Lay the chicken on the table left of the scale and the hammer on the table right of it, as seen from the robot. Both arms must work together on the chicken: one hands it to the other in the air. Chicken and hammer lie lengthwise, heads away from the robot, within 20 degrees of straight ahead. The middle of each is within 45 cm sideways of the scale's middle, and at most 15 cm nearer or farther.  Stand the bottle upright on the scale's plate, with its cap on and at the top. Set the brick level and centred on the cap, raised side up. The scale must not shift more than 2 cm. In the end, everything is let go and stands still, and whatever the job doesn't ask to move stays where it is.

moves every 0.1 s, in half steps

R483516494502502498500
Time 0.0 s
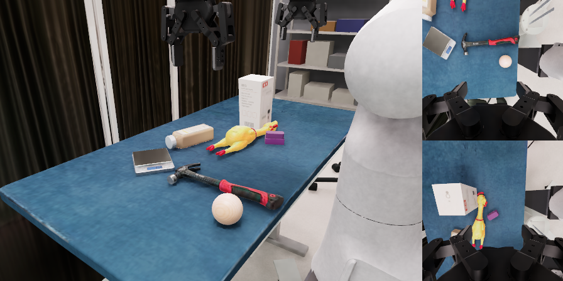C523 R565520487498600501580502440085e662438416 L494525387501600497579497439085e586438316

R466532486505502495500
R447552479509504493500
R432570472509506489500
R432578472509506489500
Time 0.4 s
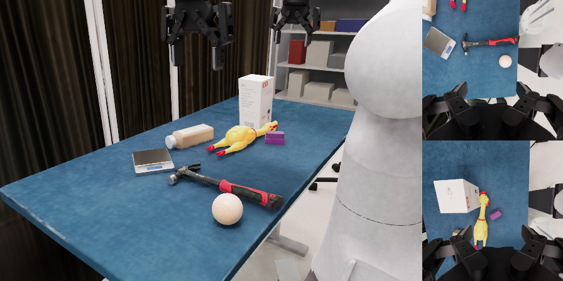C523 R559525485500600506579503439085e657436418 L494525387501600497579497439085e586438316

R428582473506506487500
R428582475508506487500
R428578475508506487500
R425574477510506487500
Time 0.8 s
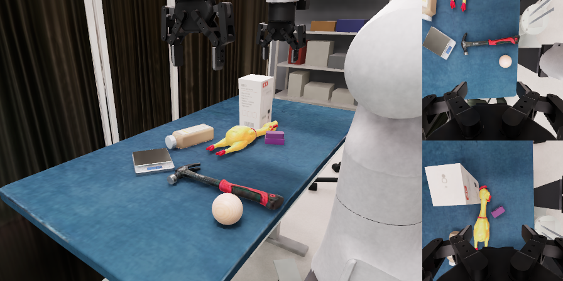C523 R550535480505599509577502436085e647433422 L494525387501600497579497439085e586438316

R421572480512504486500
R421572482512504486500
R419574480512504486500
R419576480510506487500
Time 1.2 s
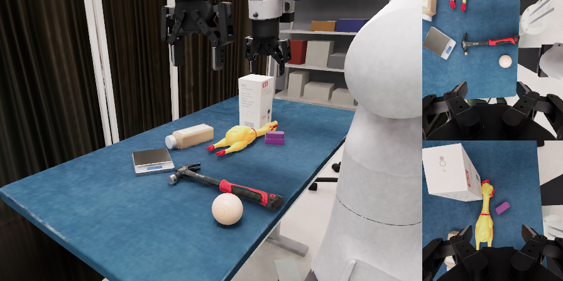C523 R540544476511598515575501434085e634430429 L494525387501600497579497439085e586438316

R419576482510506487500
R419578482510506487500
R417580484511506489500
R417578484511504489500
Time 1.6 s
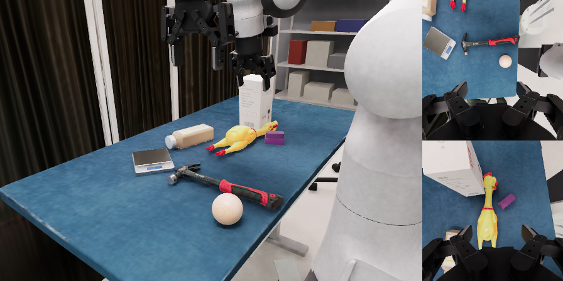C523 R530554472518596520573501432085e619431437 L494525387501600497579497439085e586438316

R423578484509504489500
R431572485509504491500
R442564487507504491500
R452554490507504491500
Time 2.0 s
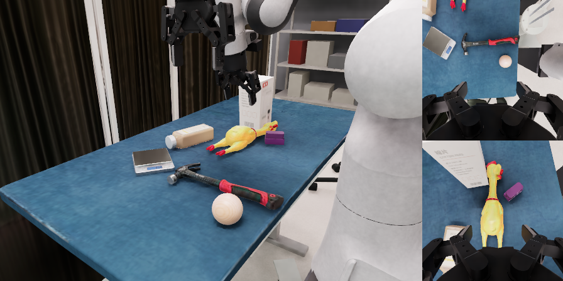C523 R521563470521595522572500431085e606434445 L494525387501600497579497439085e586438316

R465540492507502491500
R475534497507502491500
R482530500507502493500
R488528504507502493500
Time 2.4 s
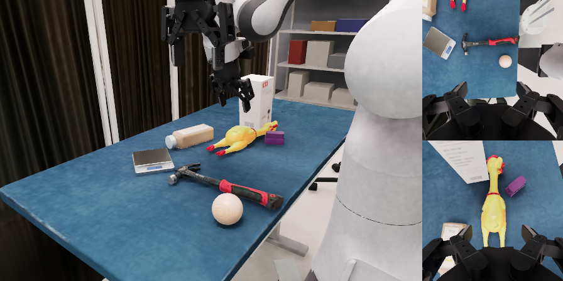C523 R518567469523594523571499430085e600437449 L494525387501600497579497439085e586438316

R491528505507502495500
R493528507507500495500
R493528507507500495500
R493526505507500495500
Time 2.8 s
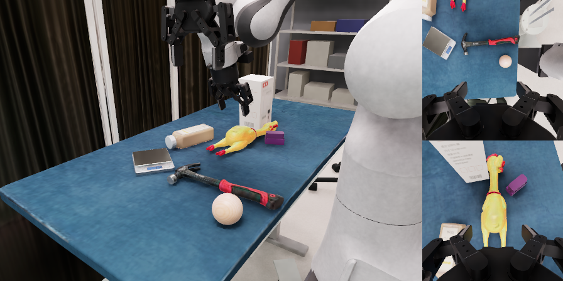C523 R518570469525594524571499429085e598439450 L494525387501600497579497439085e586438316

R493520505507500495500
R493516505505500495500
R495512507505500495500
R495510509506500497500
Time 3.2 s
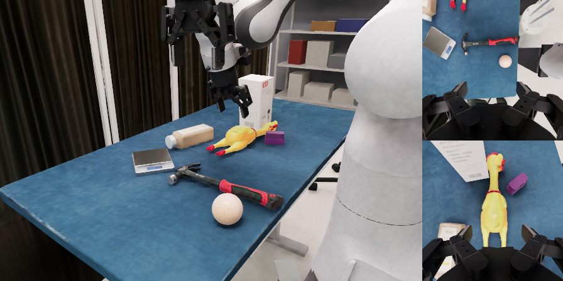C523 R517571468525594524571499429085e596439450 L494525387501600497579497439085e586438316

R497508508506500497500
R497508506506500497500
R497508504
R496508501
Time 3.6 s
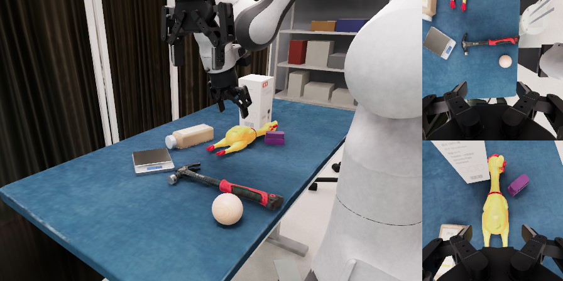C523 R517572469526593526571500429085e595440451 L494525387501600497579497439085e586438316

R496506501
hold
hold
R502496502
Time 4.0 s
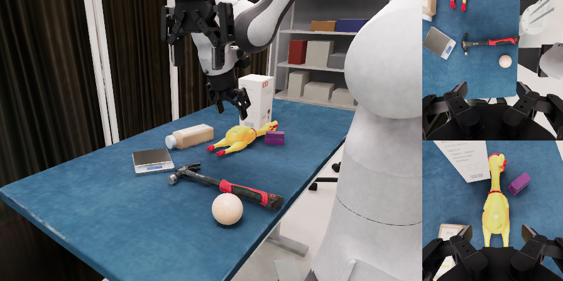C523 R516573469527593526571500429085e594441451 L494525387501600497579497439085e586438316

R502496502
R502496500
R502496500
R502496500
R502496500
R502496500
R507520507 L488504504498490500473
R512544515 L477506507496480499473
R519572522 L459510513492466499474
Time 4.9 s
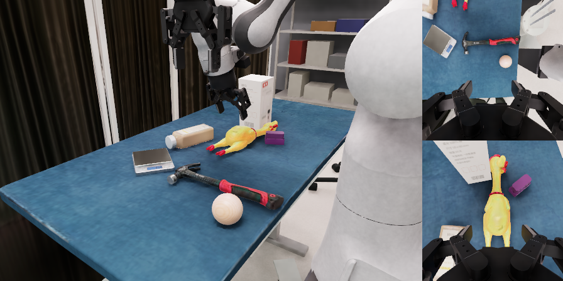C523 R517574471527592528571500429085e593441452 L493524386501600497582497443063e586437317

R523598523 L446516519490456497489
R518586514 L452518520490464497500
R517584510 L446522523487460496500
R517576506 L441524526487456494500
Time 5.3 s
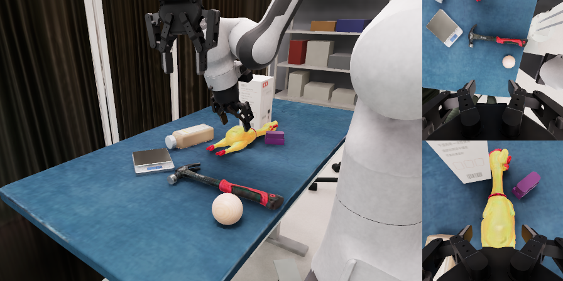C523 R520585475528592528571500429085e589445455 L488526388503600494591495460058e580434324

R515564506 L433524527485448494500
R517558504 L427524529485444494500
R512542498 L425524530483444494500
R507528495 L427524528483444494500
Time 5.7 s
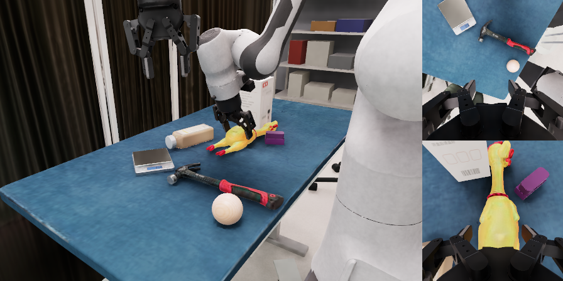C523 R522591476528592527571499429085e586447458 L479528392507599490599492486058e570431333

R503518494 L427524526483444494500
R501512492 L428524523481442494500
R501512492 L430522521481442494500
R501512492 L430520521481442492500
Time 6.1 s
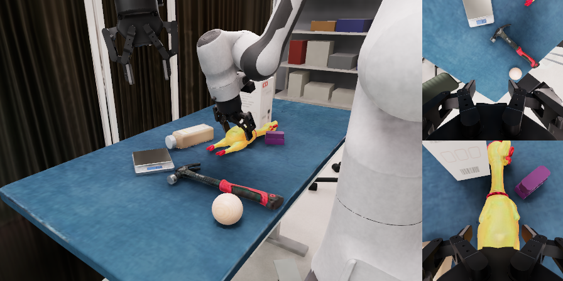C523 R522592476528592527571500429085e586447458 L470531395512598488598490515058e557430340

R501510494498500502460 L430520521481444492500
R504508498498500502460 L428520521481444492500
R502504500500500500460 L428522521481444494500
R500502500500500500460 L428522521481444494500
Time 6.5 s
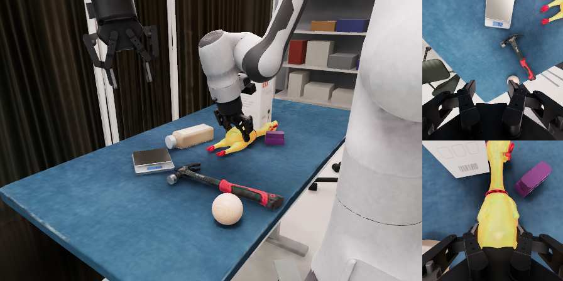C523 R522593475526593527571500429058e586447458 L461533398519597486590489543058e545432346

R504502499500500498460 L428524521481444494500
R504502499500500498460 L428522519481444494500
R504502499500500498460 L428524519481444494500
L428524519481444494500
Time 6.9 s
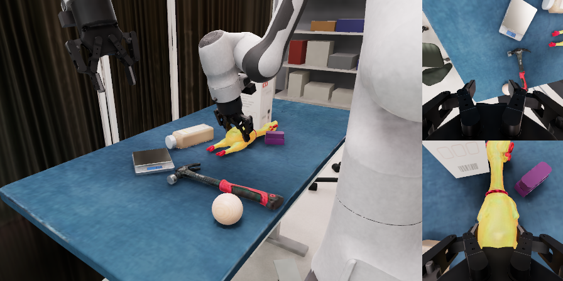C523 R522593475526593527571500429058e586447458 L452536401524596485574491567058e533435351

R500480488 L428526519481442492500
R497458476 L430528521483442492500
R495434460 L438528520485448494500
R491410447 L448528521487454494500
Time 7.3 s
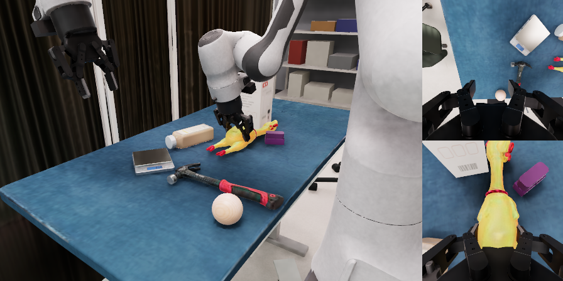C523 R522591473527593527571500430058e587447457 L442539403529594485554497584058e522440355

R488390437 L458526519491458493500
R492404453 L474518515493470493500
R494406450498498500490 L485518512495476495500
R497410444498494500490 L495518509495478495500
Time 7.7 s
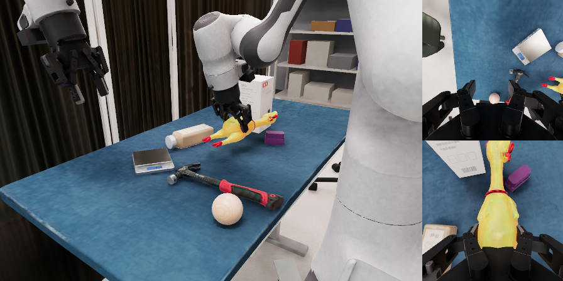C523 R519581466526592529571502430058e591442451 L438542405533594486541499591058e516444358

R499410432496490499490 L501520506495478495500
R502420439496490497490 L503516506496480497500
R503424429496480497490 L502512504498486496500
R504428423496472497490 L501508506498490496500
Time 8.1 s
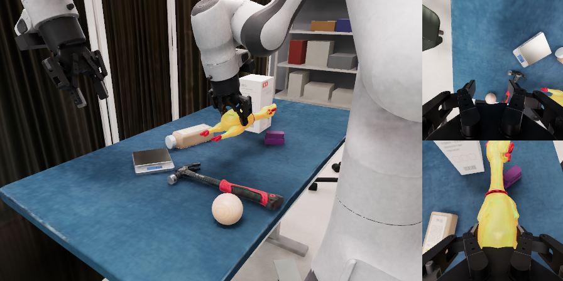C523 R517573458524592531575503434058e595439447 L438544405534593487535500594058e515445358

R503434417494466497490 L501506506498492496500
R506440408494458497490 L501506506498494498500
R508444404496450497490 L501506506499494496500
R510454402496446497490 L501506506
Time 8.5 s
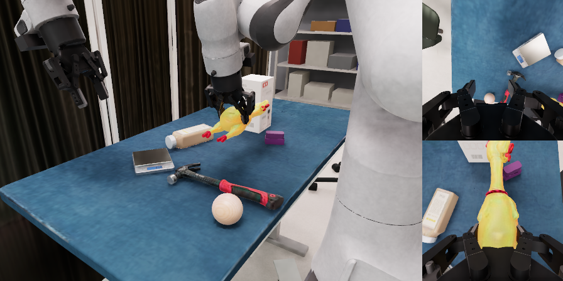C523 R516568444518592534587501450058e598437442 L438544405535593488533500594058e515445358

R509460400498442496490 L501504504
R504468403498440498490
R498472407498438500490
R491476412500436502490
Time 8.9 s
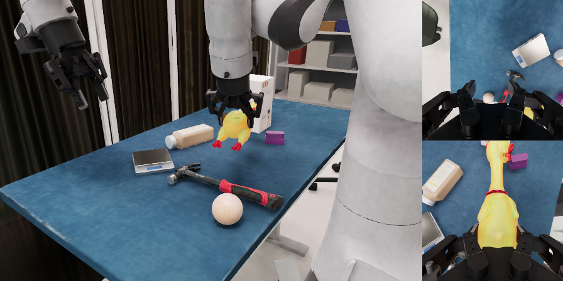C523 R516566428510593536597499476058e600436437 L438545406536592488532500595058e514446359

R487476415500436502490
R481476416500436502490
R475476416500436500490
R467478417500436500490
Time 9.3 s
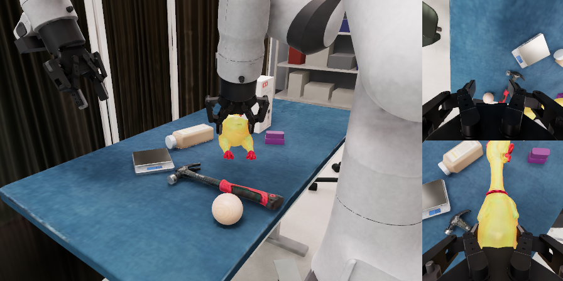C523 R514565415498593537600500505058e601436434 L438545406536592488532500595058e514446359

R459480417502436500490
R449482416500436500490
R440486413500438500490
R428490412498438498490
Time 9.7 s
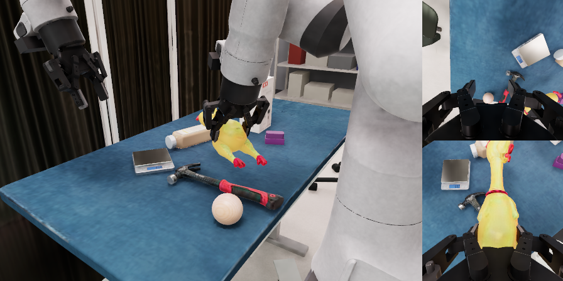C523 R509564403486592536594501535058e599437433 L438545406536592488532500595058e514446359

R421494415498438496490
R411496423498438496490
R404496430498438496490
R394494445498438496490
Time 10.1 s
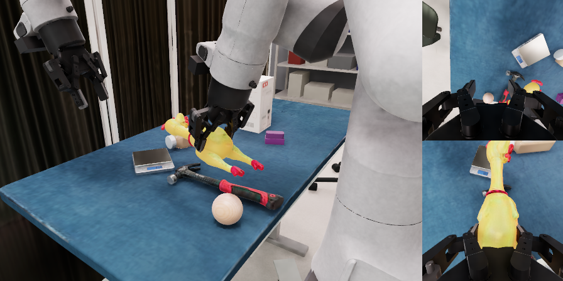C523 R499564393476592530580500561058e593440433 L438545406536592488532500595058e514446359

R388494458500438498490
R382492479500438498490
R386492494498444498490
R408492504498456498490
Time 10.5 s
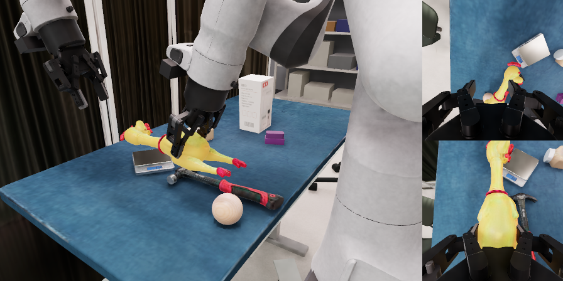C523 R486564390470593523560499580058e586444435 L438545406536592488532500595058e514446359

R419490510498462500490
R429488511498466500490
R435484510498468502490
R441482510498472502490
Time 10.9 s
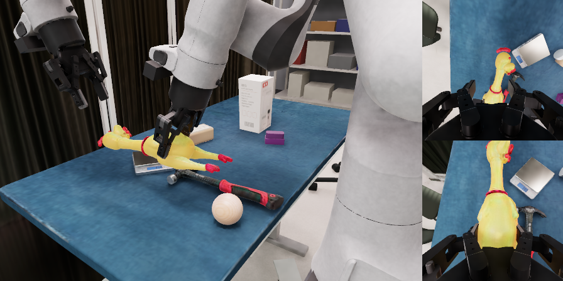C523 R479565392468593518547499588058e582447438 L438545406536592488532500595058e514446359

R449482509498478502490
R454484506498480502490
R456484506498482502490
R456484506498482502490
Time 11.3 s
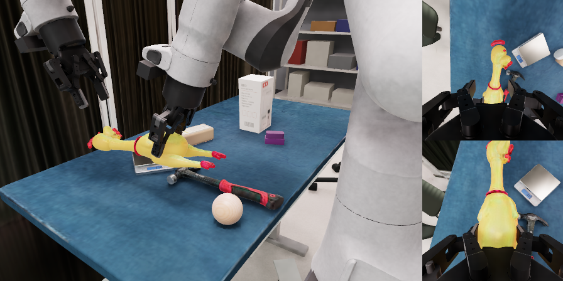C523 R476565393467593515540499591058e581448440 L438545406536592488532500595058e515446359

R456482506498482502490
R455482508498482502490
R460482505498486502490
R466482502498490502490
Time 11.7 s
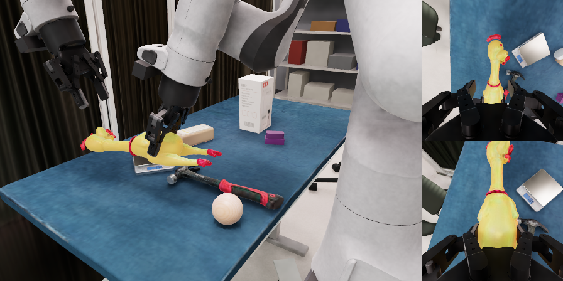C523 R473565394466593514536499593058e580449441 L439545406536592488532500595058e515446359

R470482500498492502490
R473482497499492504490
R474482499499492504490
R476480499498494502490
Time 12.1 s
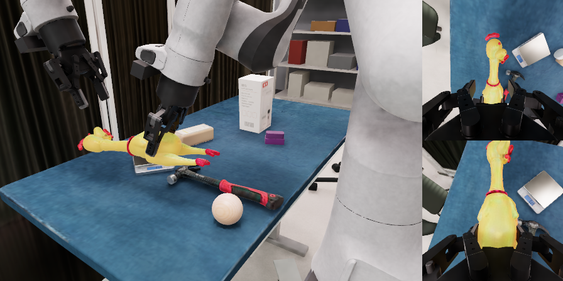C523 R472565394465593513534499594058e579450441 L439545406536592488532500595058e515446359

R478484501
R484488500
R494496499
hold
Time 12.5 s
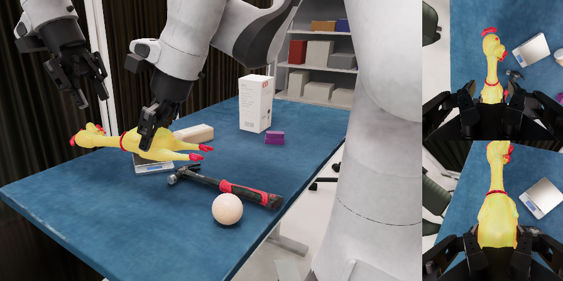C523 R469563395464593512532501595058e579450442 L439545406536592488532500595058e515446359

R506504497
R506502497
R504500499
R504498501
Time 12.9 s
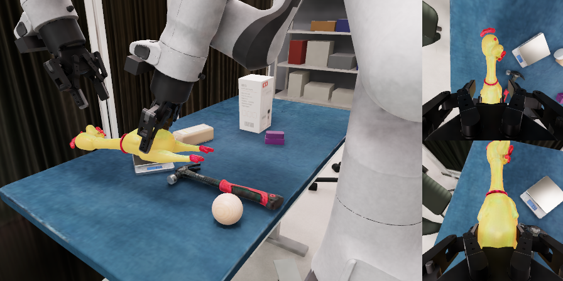C523 R469563394465593511532501595058e578450442 L439545406536592488532500595058e515446359

R504498503
R504498501
R502498502
R502496502
R502496500
R502496500
L506528499
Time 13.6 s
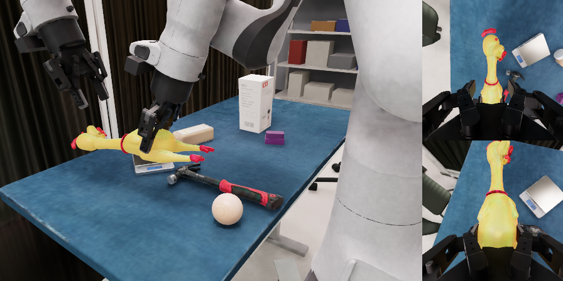C523 R470563394465593512533500595058e578450442 L438545406536593488532500595058e515446359

L514554496498502498500
L521578493498502496500
L527586492497502494500
L524580495497502494500
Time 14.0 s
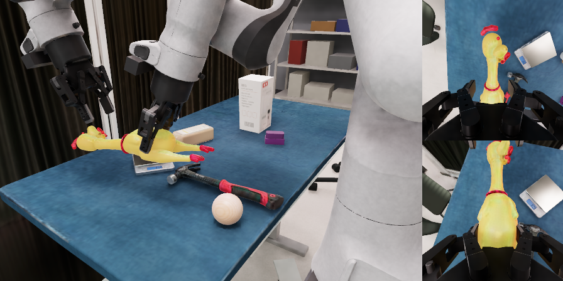C523 R470563394465593512533501594058e578450442 L441553404537592488532500595058e514446359

L520568497
L516556500
L514544502
L512536502
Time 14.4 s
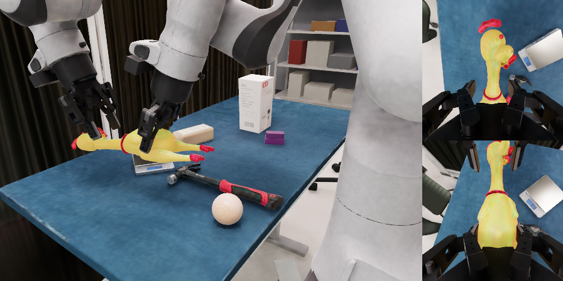C523 R470563394465593512533500594058e578450442 L444561403538592487532500595058e513447360

L511528505
L509524505
L509522505
L508524503
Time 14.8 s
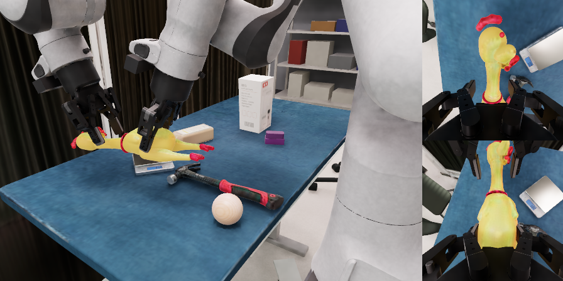C523 R470563394465593512533500594057e579450442 L445564402538592487532500595058e513447360

L510524503
L508522503
L507518505
L503512506
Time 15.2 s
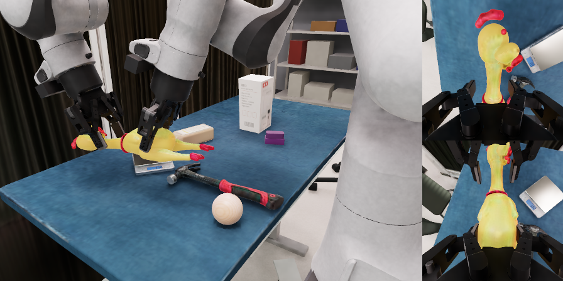C523 R470563394465593512533500594057e579450442 L446566402538591487532500595058e513447360

L501508508
L501506508
L501506508
L501506506
L499506504500502498460
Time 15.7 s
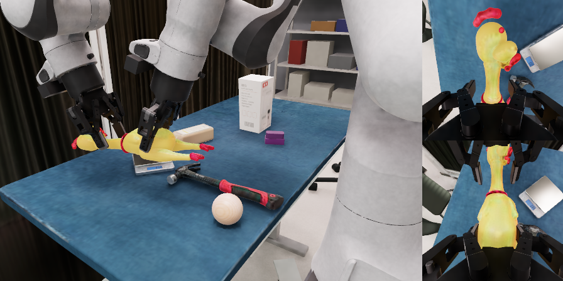C523 R470563394465593512533500594057e579450442 L447566403538591487533500594057e513447360

L498506502500502498460
L496506501500500498460
L494502501500500500460
L494500501500500500475
